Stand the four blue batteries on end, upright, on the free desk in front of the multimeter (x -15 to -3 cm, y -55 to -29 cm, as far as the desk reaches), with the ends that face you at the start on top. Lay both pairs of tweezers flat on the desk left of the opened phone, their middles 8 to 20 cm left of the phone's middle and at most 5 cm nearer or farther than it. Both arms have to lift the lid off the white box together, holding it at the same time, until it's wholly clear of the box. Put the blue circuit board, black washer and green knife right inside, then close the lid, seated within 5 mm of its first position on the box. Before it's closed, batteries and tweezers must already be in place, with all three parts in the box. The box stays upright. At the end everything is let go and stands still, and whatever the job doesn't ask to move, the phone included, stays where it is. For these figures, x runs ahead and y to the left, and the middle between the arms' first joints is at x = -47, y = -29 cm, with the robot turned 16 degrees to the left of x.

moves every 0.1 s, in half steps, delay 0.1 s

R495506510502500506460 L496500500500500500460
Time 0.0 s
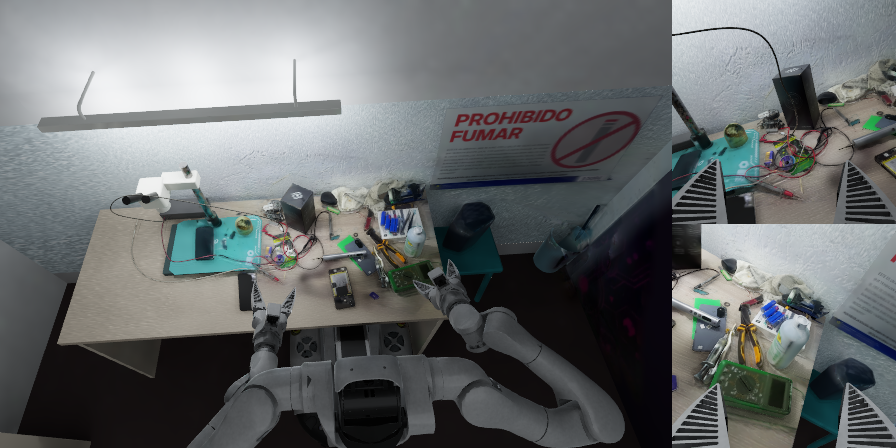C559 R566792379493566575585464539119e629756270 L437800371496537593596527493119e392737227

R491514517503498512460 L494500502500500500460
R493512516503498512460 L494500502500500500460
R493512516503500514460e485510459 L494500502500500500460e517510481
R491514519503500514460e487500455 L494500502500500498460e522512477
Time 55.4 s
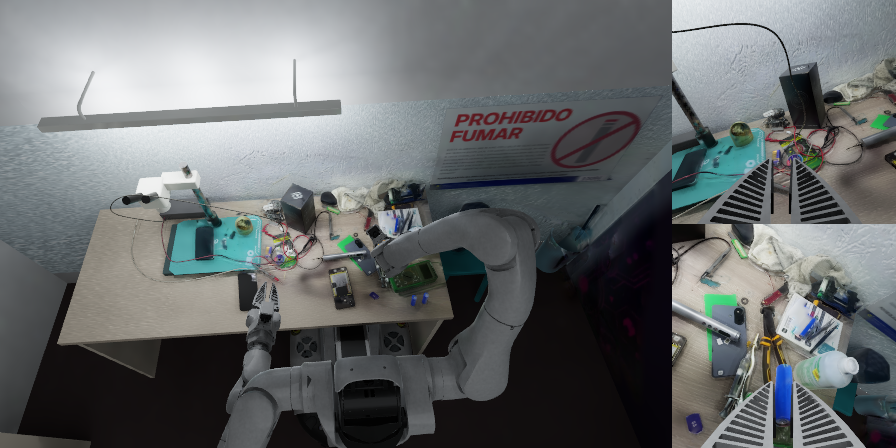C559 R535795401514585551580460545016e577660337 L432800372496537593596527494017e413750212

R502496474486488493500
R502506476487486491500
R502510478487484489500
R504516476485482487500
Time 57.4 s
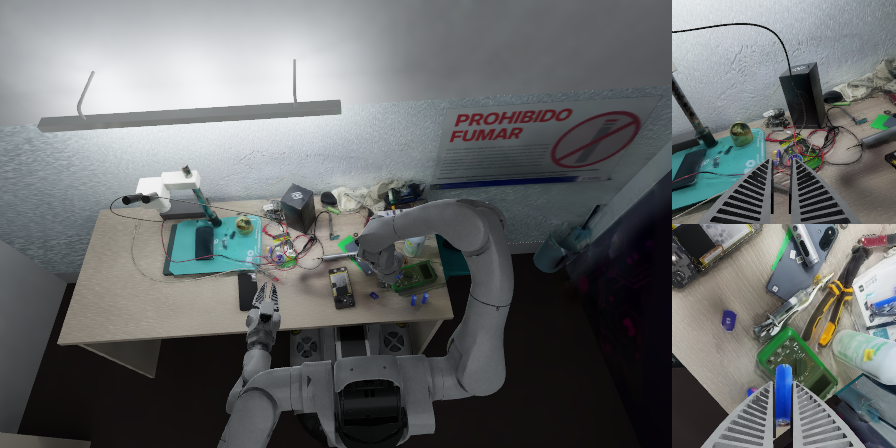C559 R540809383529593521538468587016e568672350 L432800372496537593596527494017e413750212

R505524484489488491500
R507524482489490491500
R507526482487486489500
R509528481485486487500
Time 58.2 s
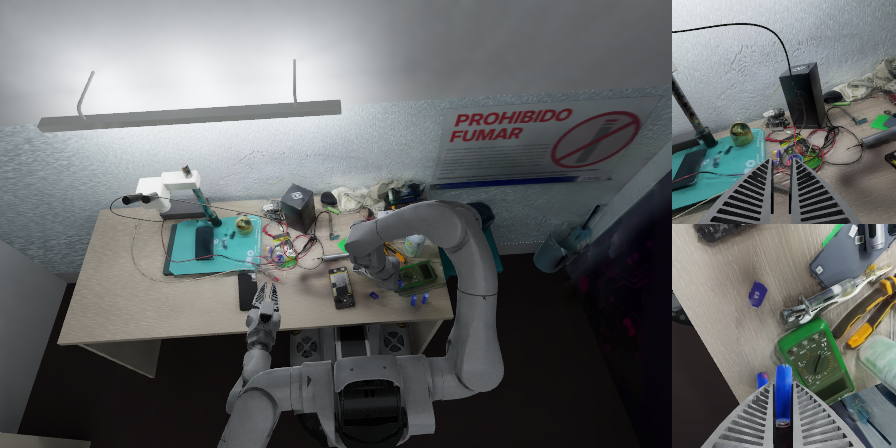C559 R543817378539591512518480596016e560683357 L432800372496537593596527494017e413750212

R507524482489490491500e462512503
R509522485489488491500
R507524486487486489500
R507528478485486487500e458528505
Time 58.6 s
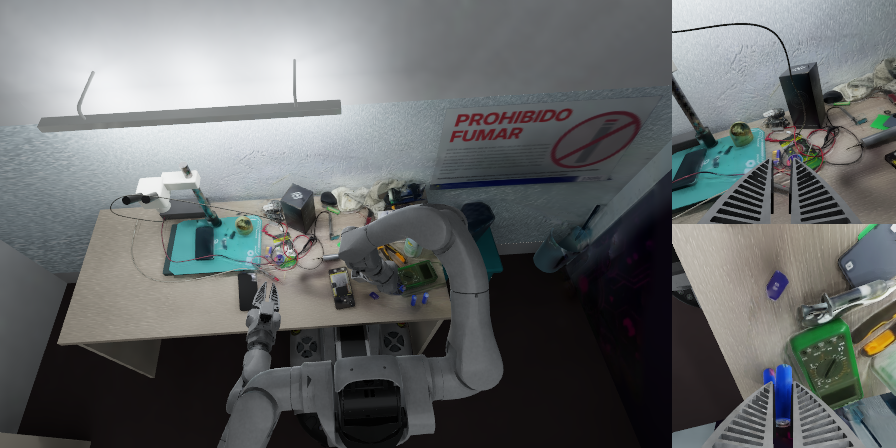C559 R544821375544589508508487599016e554687359 L432800372496537593596527494017e413750212

R507524480489490491500e458510497
R507524488491490491500
R505526492491488491500
R509530485489488491500
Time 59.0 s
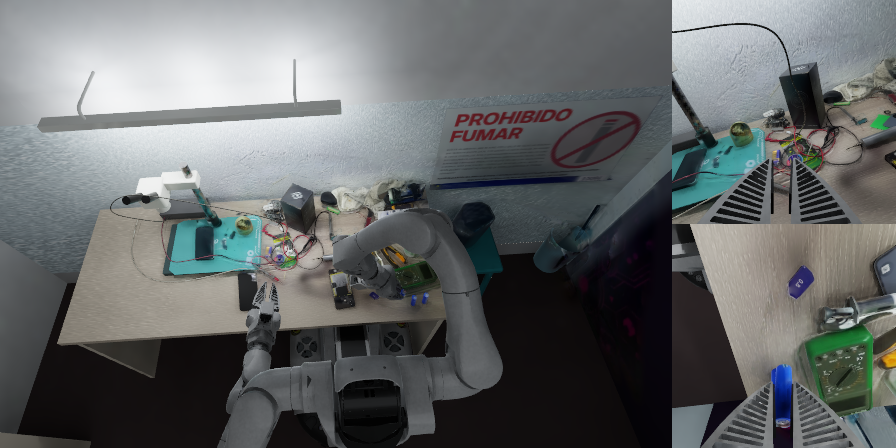C559 R545825372549587505500495600016e548691359 L432800372496537593596527494017e413750212

R505522484490492493500e472512498
R501522490494496496500e472508494
R500526502
R500522500
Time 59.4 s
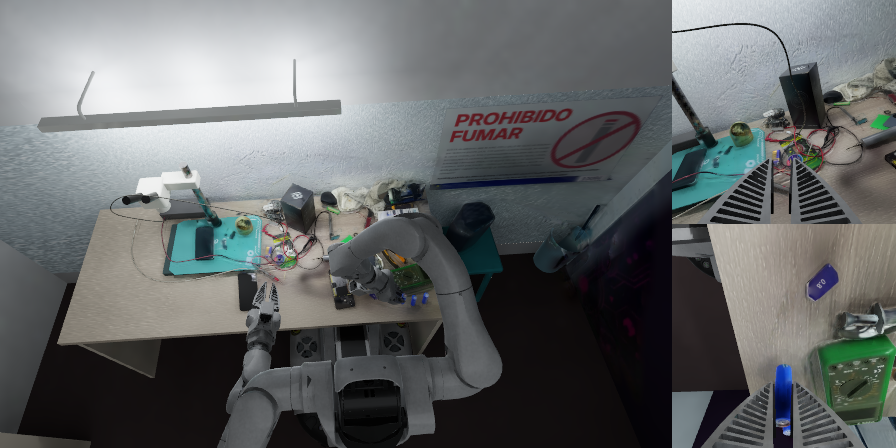C559 R546830370553585503495500600016e543695360 L432800372496537593596527494017e413750212

R500522498
R500524498
R500522498
R500518498
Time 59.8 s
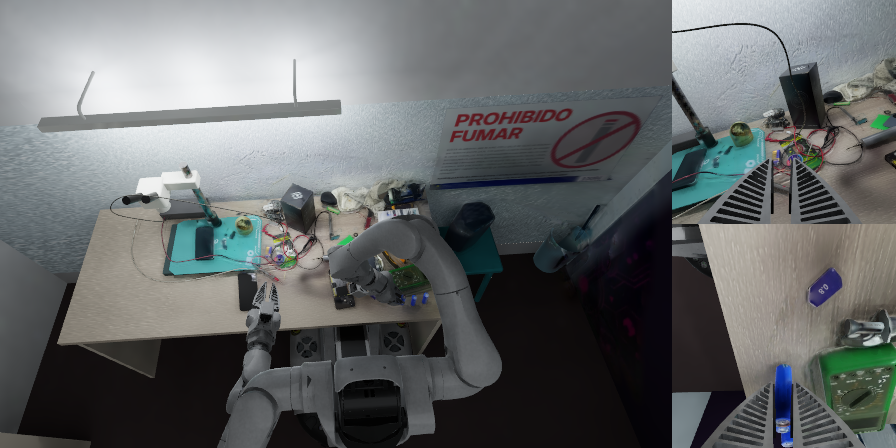C559 R546833370553585503495499600016e542698360 L432800372496537593596527494017e413750212

R500514498
R500510498498500500515
R500508498498500500515
R502506500500500500511
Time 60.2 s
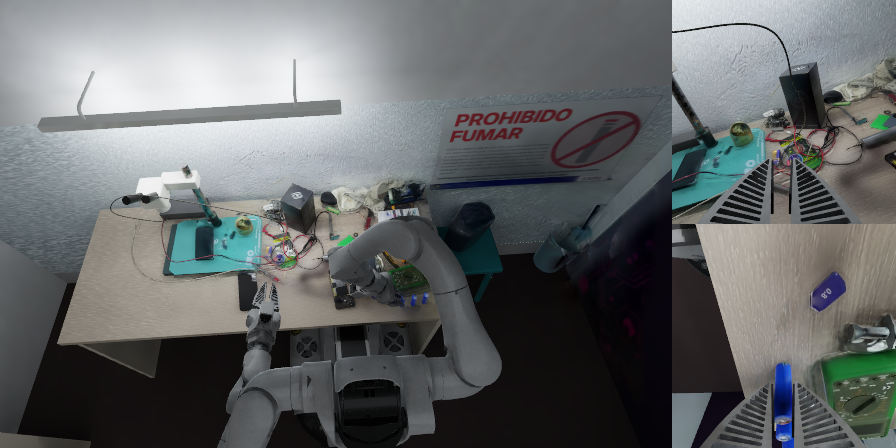C559 R546835370553585503495500600023e542699360 L432800372496537593596527494017e413750212

R502504500
hold
hold
hold
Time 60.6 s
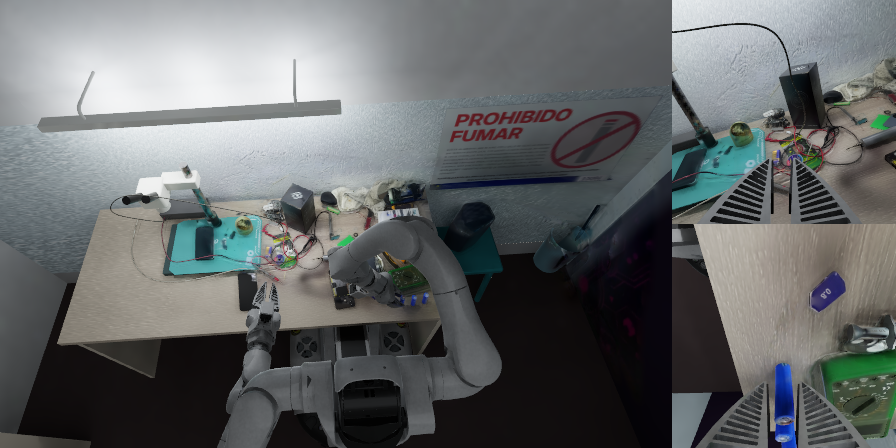C559 R546835370553585503495500600029e542699360 L432800372496537593596527494017e413750212

R494488498
R490472497
R486460499
R490458501
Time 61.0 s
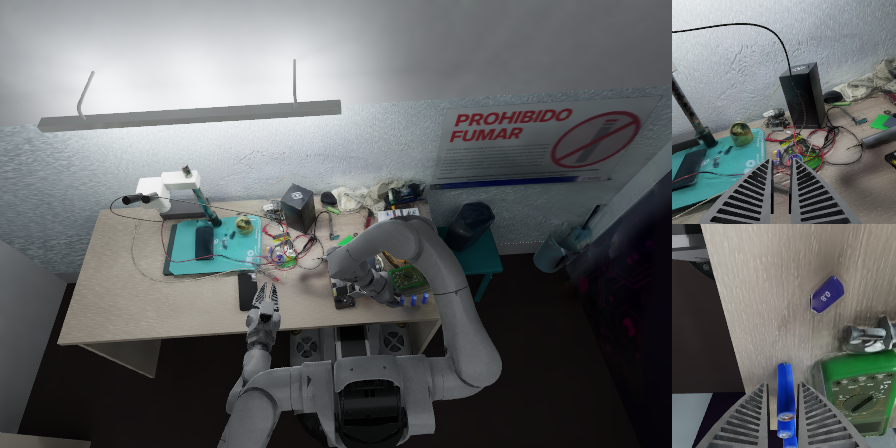C559 R545832370552585503495500600029e542698360 L432800372496537593596527494017e413750212

R494472504
R500488504
R502494502
R502496502
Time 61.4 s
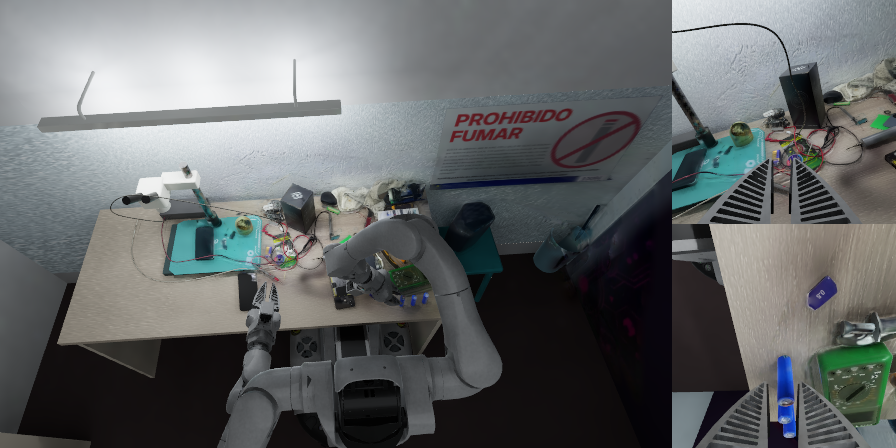C559 R544829370553585503495500600029e541695359 L432800372496537593596527494017e413750212

R502496502
R500496502
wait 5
R501488516504506504496
R502476532510512507500
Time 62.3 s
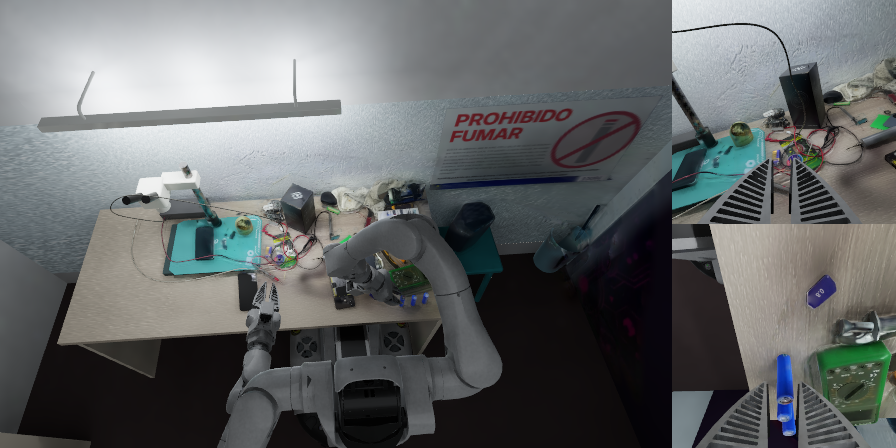C559 R544828371553585503495500600029e542694359 L432800372496537593596527494017e413750212

R502462556517520511500
R501452576523524516500
R500444588525528518500
R500444588525528518500
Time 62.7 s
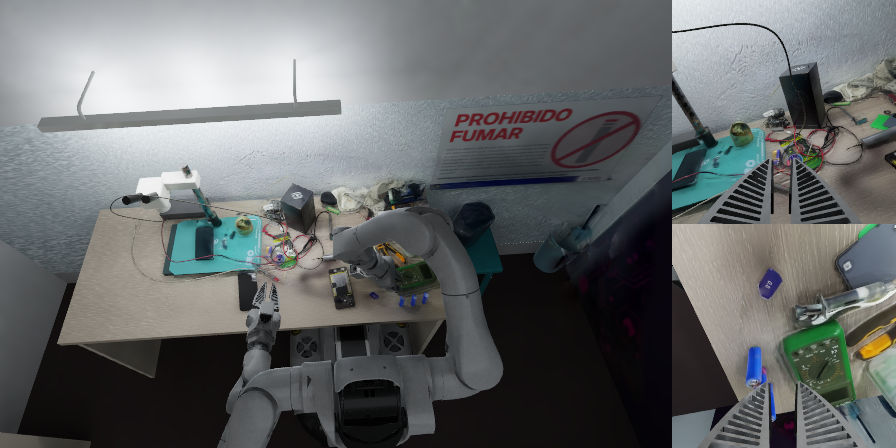C559 R544820381547588506509488599025e549687358 L432800372496537593596527494017e413750212

R500444586525528518500e536450478
R500442586527528518500e532452478
R498440590527528518500
R500442590527528518500
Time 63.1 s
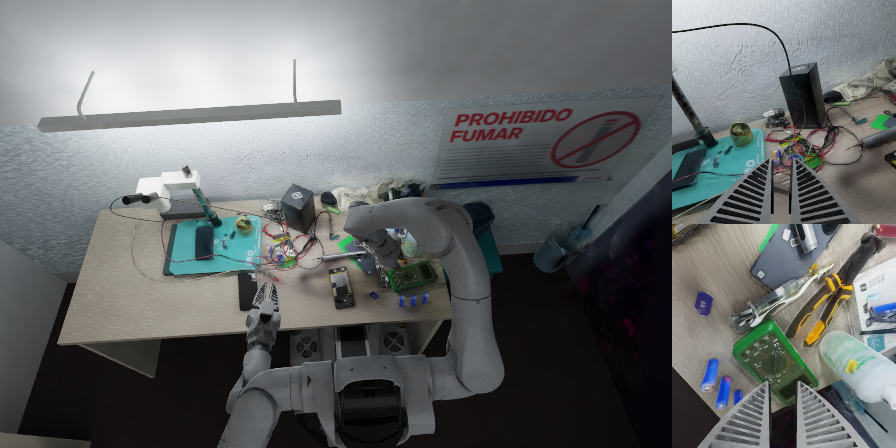C559 R545807400537592514533473591025e557677354 L432800372496537593596527494017e413750212

R500442590525528518500
R500442588525528518500
R502444586527528518500
R502446586527528516500
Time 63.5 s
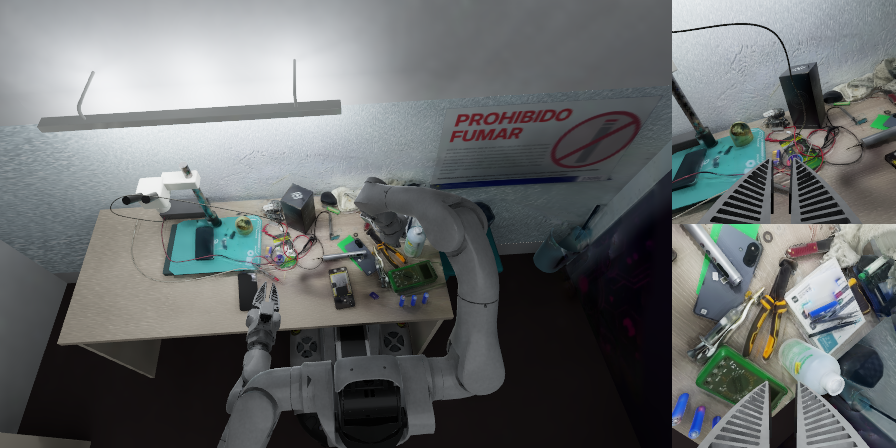C559 R545798414531593522550465579025e562673351 L432800372496537593596527494017e413750212

R501464568523522514500
R501484548519518511500
R502494534517516511500
R502498528514512507500
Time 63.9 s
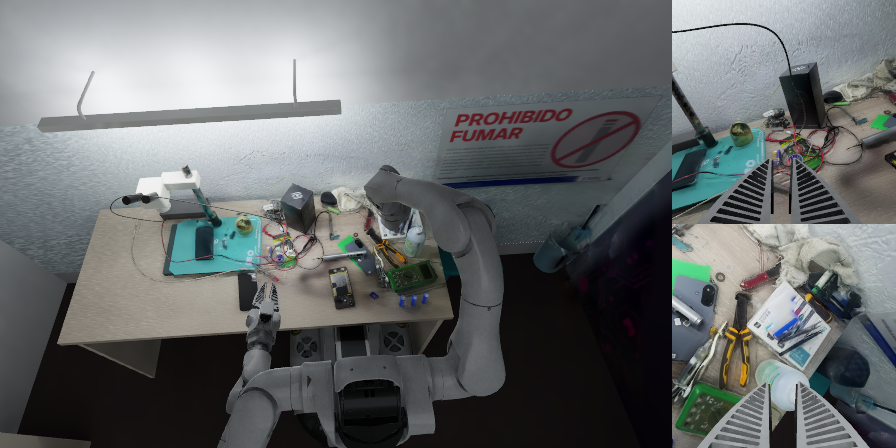C559 R545792426526591532566459563025e565671349 L432800372496537593596527494017e413750212

R502504526516512507500e524502500
R504514526517514509500e530504500
R500520522517514513500
R503524520517516511500
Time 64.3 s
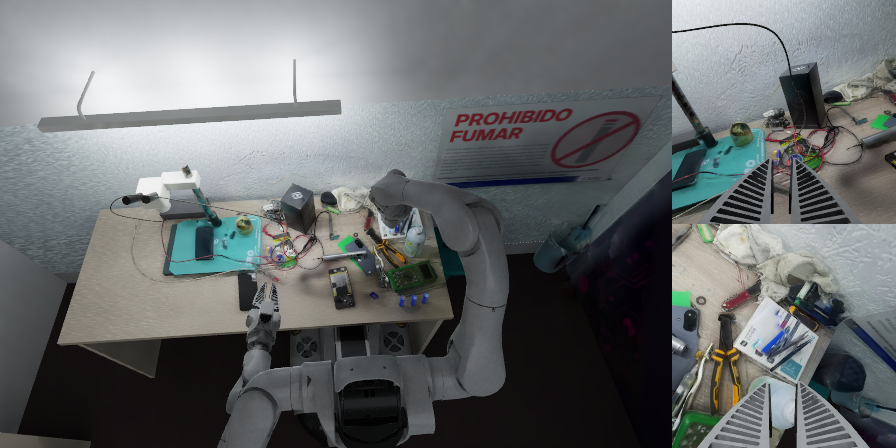C559 R545792431524589539572457554025e569670349 L432800372496537593596527494017e413750212

R503524518519516511500
R503526518519514509500
R505522508512510507500
R505524508512510507500e531524512
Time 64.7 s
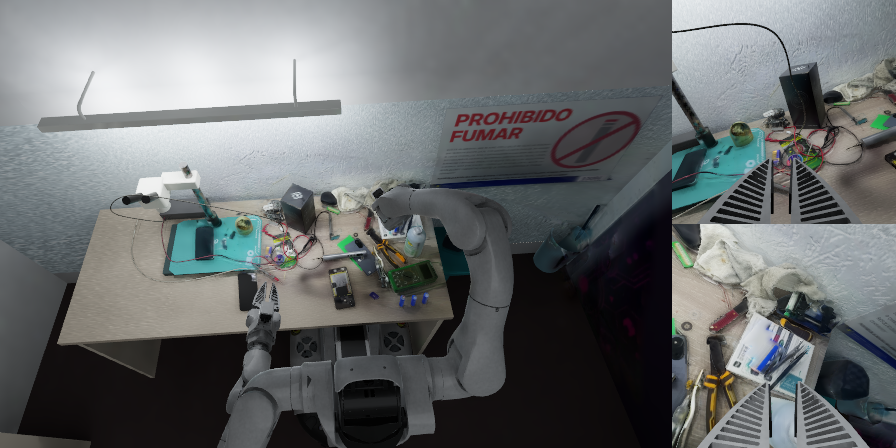C559 R544796435521585548579456542025e573671349 L432800372496537593596527494017e413750212

R507528513515514509500e537532515
R503534510517514511500
R502526506512510507500
R505526508512510507500
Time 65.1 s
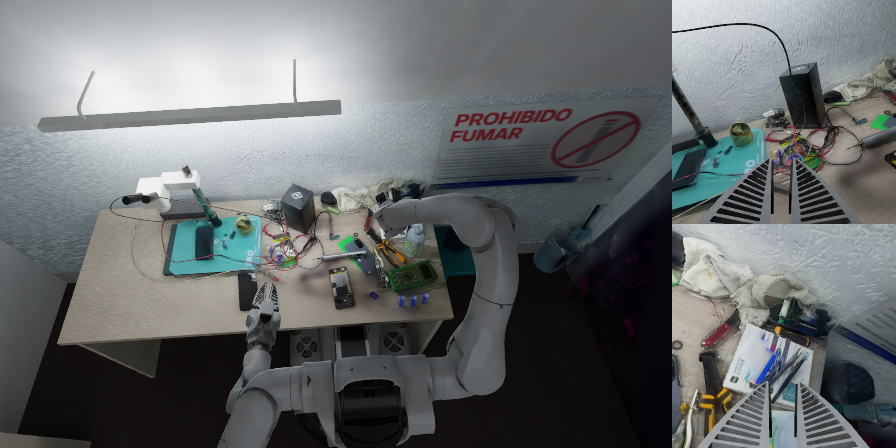C559 R544801437520580556585457530025e578676352 L432800372496537593596527494017e413750212

R507528513516514507500
R509532513517514509500
R508528507512510507500
R510528507512512507500
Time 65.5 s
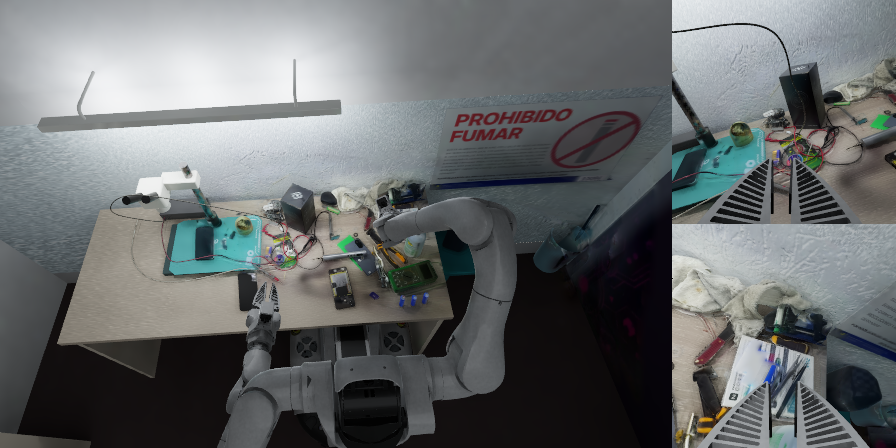C559 R544805440520575562589460520025e579681354 L432800372496537593596527494017e413750212

R507528511516514507500
R509534511517514509500
R508528505512510507500
R508528505512510505500e477522516
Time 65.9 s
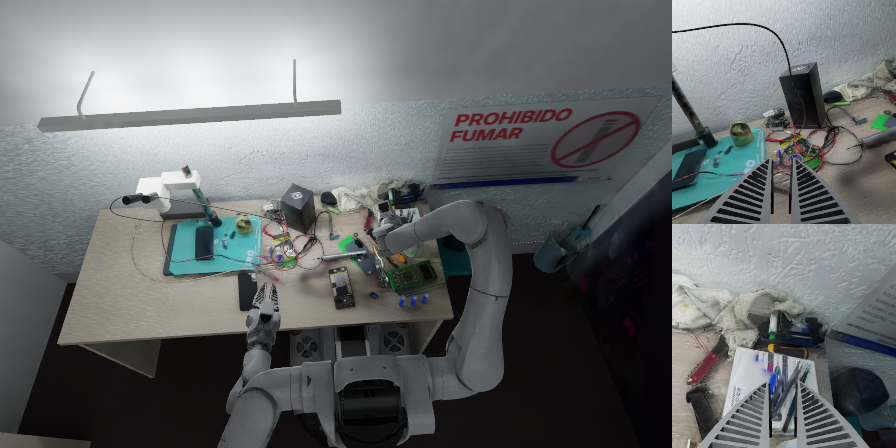C559 R544809443521570568593463509025e578686357 L432800372496537593596527494017e413750212

R507528511516512507500e467528520
R505534508516514507500
R508528503512512505500
R510528505512512507500
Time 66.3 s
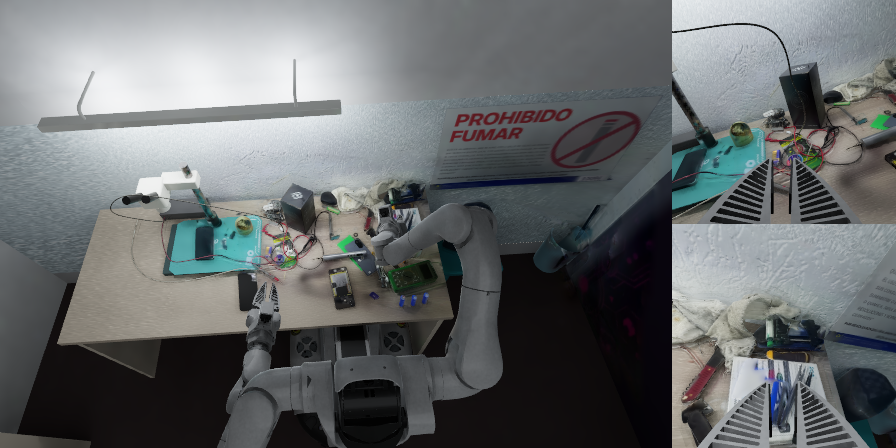C559 R544813445523564574595468499025e574692360 L432800372496537593596527494017e413750212

R509526511516512507500
R511530511516512507500e463542517
R510528507512512507500e459536513
R501522508510508505500
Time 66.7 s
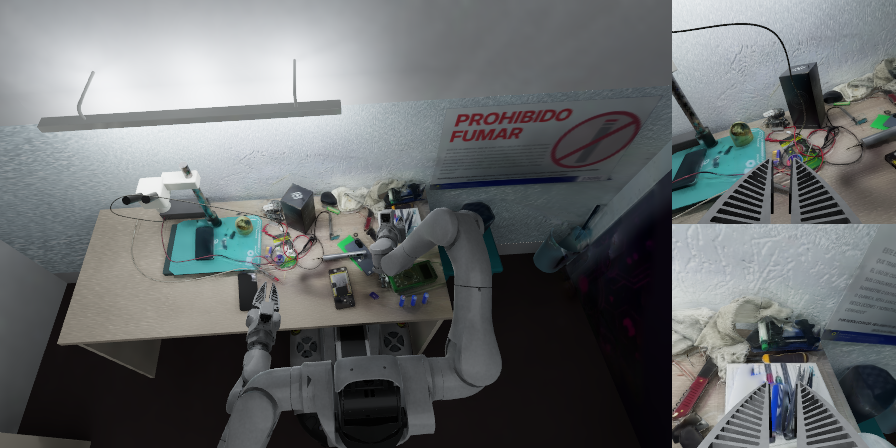C559 R545817447525558578596474489025e570700363 L432800372496537593596527494017e413750212

R503522508508506503500
R512522505506506502500
R512518505506506502500
R510516505506506500500
